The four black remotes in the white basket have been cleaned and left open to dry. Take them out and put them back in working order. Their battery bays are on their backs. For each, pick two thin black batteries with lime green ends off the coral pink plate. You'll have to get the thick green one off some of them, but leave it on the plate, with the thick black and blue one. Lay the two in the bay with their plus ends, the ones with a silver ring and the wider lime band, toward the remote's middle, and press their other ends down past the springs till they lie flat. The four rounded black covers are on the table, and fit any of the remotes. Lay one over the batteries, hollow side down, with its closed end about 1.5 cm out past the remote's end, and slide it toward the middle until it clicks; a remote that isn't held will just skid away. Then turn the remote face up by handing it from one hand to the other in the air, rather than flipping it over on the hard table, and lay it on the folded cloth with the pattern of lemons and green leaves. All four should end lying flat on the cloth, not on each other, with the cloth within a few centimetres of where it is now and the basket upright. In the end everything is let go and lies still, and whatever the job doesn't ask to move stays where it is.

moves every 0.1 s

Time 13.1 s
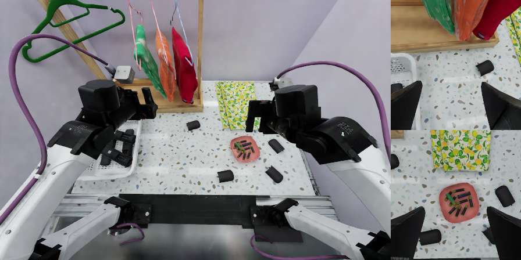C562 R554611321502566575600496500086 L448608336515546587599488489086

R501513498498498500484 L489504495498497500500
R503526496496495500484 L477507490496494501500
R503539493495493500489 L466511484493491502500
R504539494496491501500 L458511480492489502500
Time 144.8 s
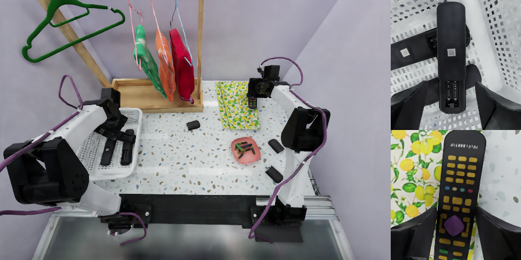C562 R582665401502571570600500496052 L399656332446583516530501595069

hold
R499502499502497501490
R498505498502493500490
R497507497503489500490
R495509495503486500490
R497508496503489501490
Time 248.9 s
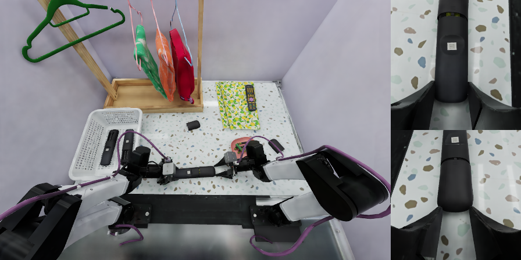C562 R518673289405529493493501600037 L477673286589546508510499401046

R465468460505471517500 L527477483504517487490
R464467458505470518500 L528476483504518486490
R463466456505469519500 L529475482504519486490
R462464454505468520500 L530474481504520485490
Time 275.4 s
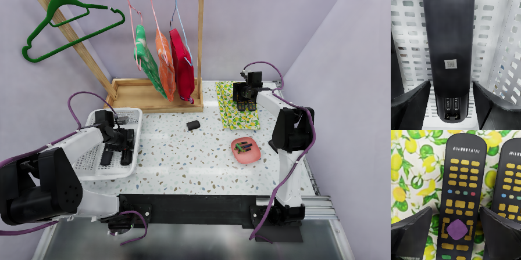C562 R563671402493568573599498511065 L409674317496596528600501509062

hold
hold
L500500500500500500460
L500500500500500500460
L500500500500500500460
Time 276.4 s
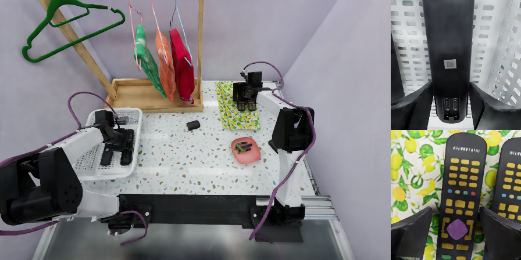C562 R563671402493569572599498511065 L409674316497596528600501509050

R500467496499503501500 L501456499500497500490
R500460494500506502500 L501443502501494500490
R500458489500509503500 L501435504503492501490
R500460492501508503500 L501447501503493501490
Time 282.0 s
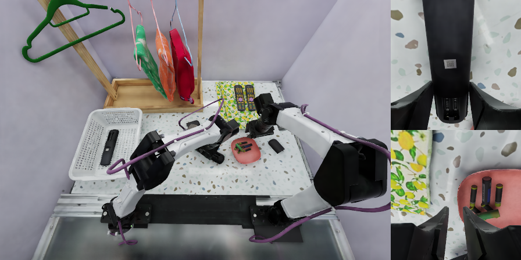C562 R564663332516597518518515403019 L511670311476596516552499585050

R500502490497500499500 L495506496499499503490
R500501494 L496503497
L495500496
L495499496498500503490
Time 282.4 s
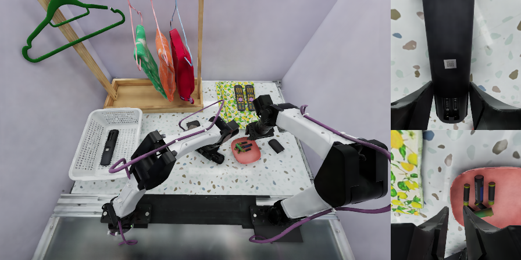C562 R563663329517597516518513402019 L511672311476596516552498586050

L494499496498500503490
L494499496498500503490
L495499496
L495498496
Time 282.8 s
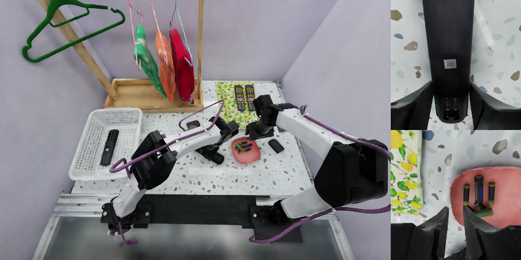C562 R563663329517597516518513402019 L511672311475596515552500586050

L496498497
L498498499
L500498500
L501498501
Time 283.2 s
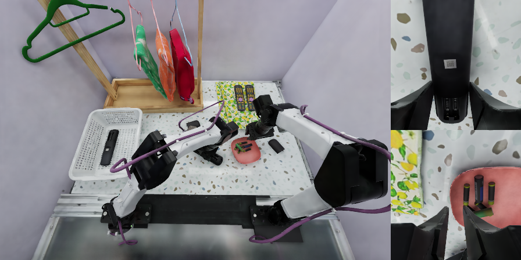C562 R563663329517597516518513402019 L509672310473595514552502586050

L502497502
L503497502
L502498502
L501499501
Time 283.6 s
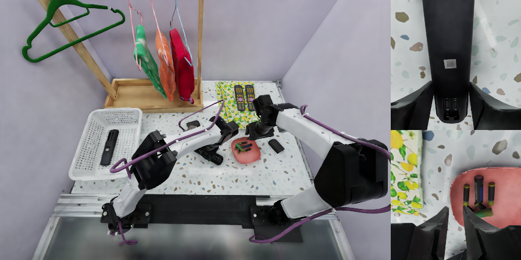C562 R564663329517597516518513402019 L510672310473595514552502586050

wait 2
L500504500501500499490
L500507500
L500507500502499498490
L499509500
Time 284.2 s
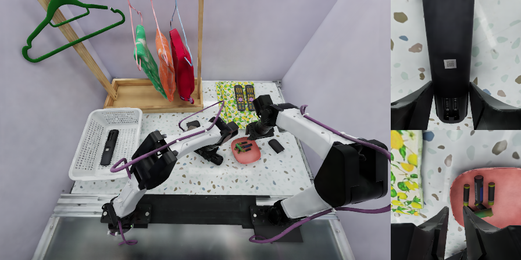C562 R564663329517597516518513402019 L510673310473595514551502586050

L500510500
L501506501
L502505502
L502506502
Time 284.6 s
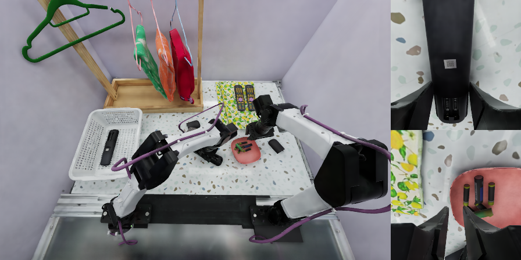C562 R564663329517597516518513402019 L510675310474595515551501586050

L501505502
L500505501
L499505500
L499505500
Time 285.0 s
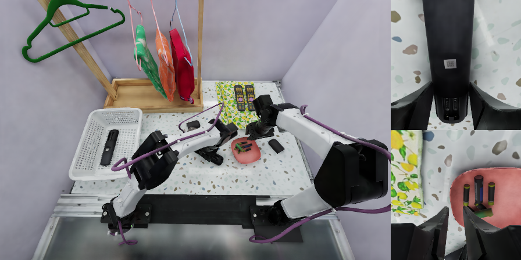C562 R564663329517597516518513402019 L510675310475596515551500586050

L498505500500500501523
L499504500500500501523
L499503500500500500522
L499502500
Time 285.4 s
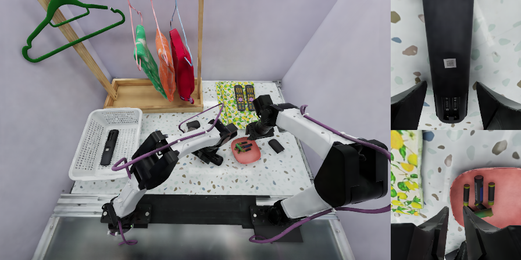C562 R564663329517597516518513402019 L510676310475596515551500586072

L499502500
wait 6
L499488500
L499474500
L500469500497502492500
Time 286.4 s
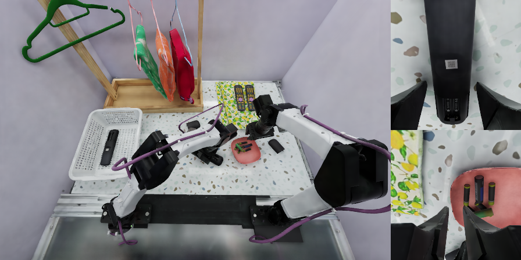C562 R564663329517597516518513402019 L510676310474595515551500586072

L500464501494505485500
L500462501491506477500
L500460504490507472500
L500463507489508469500
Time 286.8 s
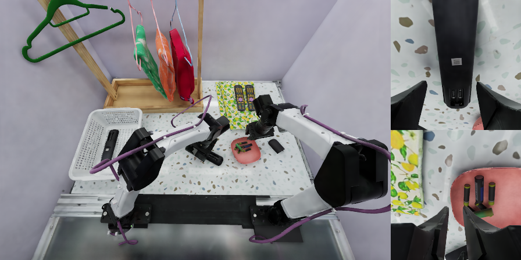C562 R564663329517597516518513402019 L507669310488599507553500585072

L502468507489510468500
L502474505489511468500
L501477506490512467500
L506477503497533472500
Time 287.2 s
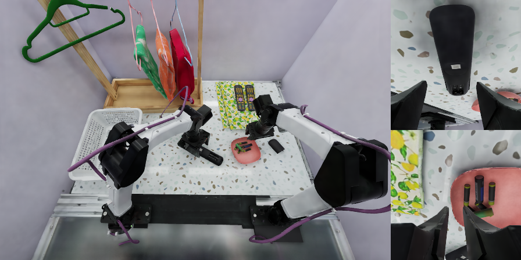C562 R564663329517597516518513402019 L503667313511599493557499582072

L510477502506553477500
L514477500515571481500
L515480501519579484500
L512487499520583487500
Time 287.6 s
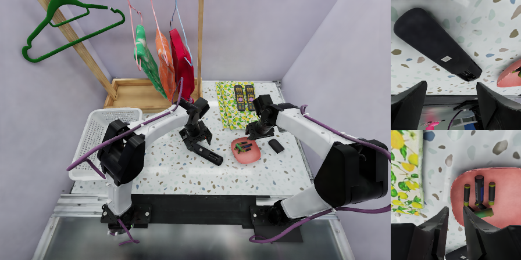C562 R564663329517597516518513402019 L504663315522597494591482537072

L507493496519585490500
L504494495519585492500
L503493498519585491500
L503492499520585491500
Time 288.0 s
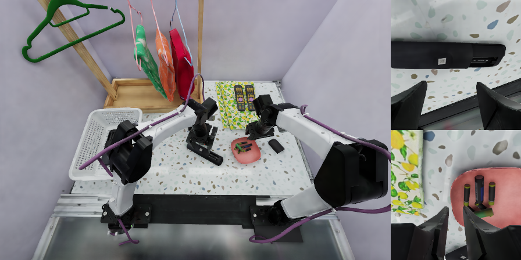C562 R564663329517597516518513402019 L504663313522597493589478460072

L504492501520585491500
L505493502520585491500
L506491504521585490500
L506490505521585490500
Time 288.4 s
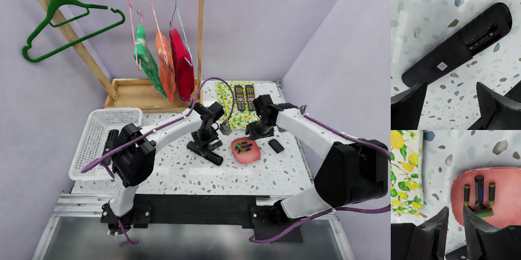C562 R564663329517597516518513402019 L504665313520598491532485407072

L505489504521585490500
L502485508515564481500
L501479513508543473500
L500478515501526467500
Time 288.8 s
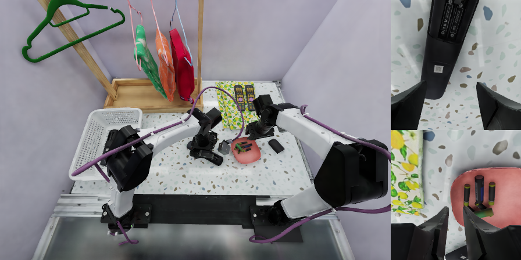C562 R564663329517597516518513402019 L500667312523596485475491404072

L499479518496517464500
L501482514494514463500
L505482509493514462500
L507482505492513462500
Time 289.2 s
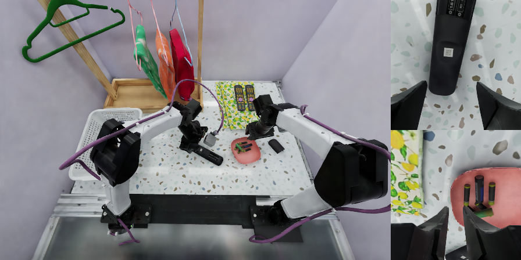C562 R564663329517597516518513402019 L495667318544586475465491407072

L506481506492512461500
L509482503494510469500
L508488498492510472500
L508492495491509475500
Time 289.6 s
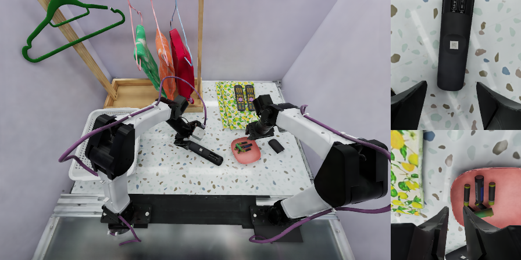C562 R564663329517597516518513402019 L493666320560573467457495410072

L506492496490508475500
L507488500493505478500
L507485504495504478500
L509484504495504478500
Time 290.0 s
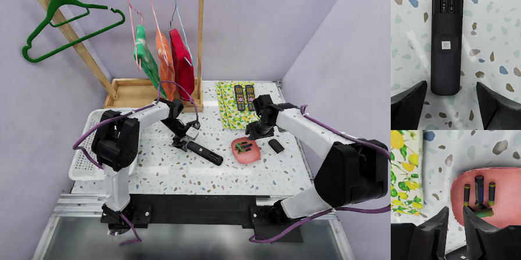C562 R564663329517597516518513402019 L491669319566563459451494413072

L509486504494504477500
L507489503493503478500
L506487501494501481500
L508482502496500485500
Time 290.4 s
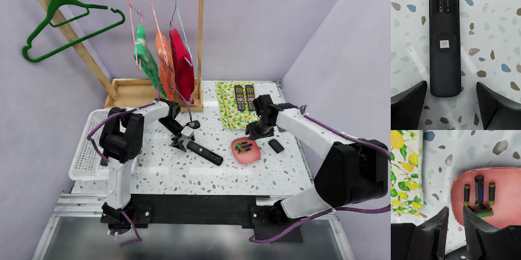C562 R564663329517597516518513402019 L491671319570553453447495415072

L510479503498499487500
L511479504498498489500
L510482504498497490500
L509483504497497491500
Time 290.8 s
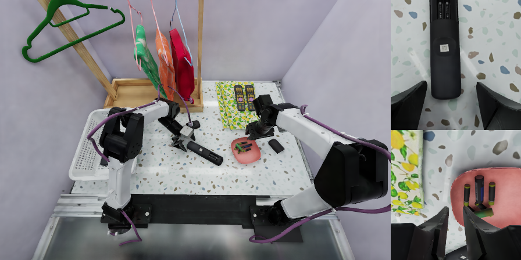C562 R564663329517597516518513402019 L492669319572550452446497416072

L508485504498497492500
L506488504498498494500
L503493501498498496500
L502497500498499498500
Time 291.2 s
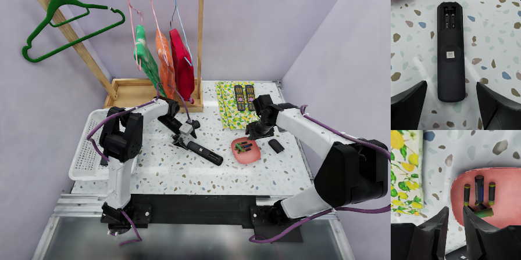C562 R564663329517597516518513402019 L493666320576545453447499415072

hold
hold
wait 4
L499506501501499500500
L499510501501497500500
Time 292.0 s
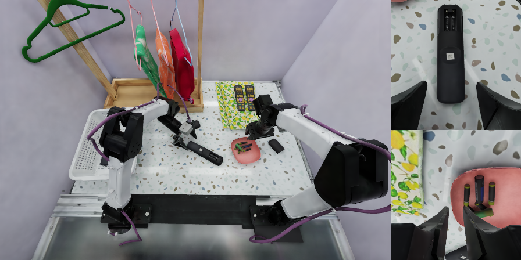C562 R564663329517597516518513402019 L494666320576544453448499415072

L499514501501497501500
L499516500
L500511501
L500511501
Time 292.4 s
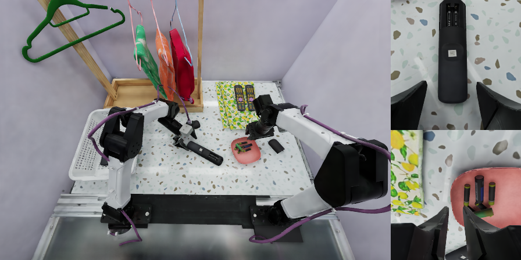C562 R564663329517597516518513402019 L494668321577544454449500414072

L499513499
L499513498
L498514497
L499514498
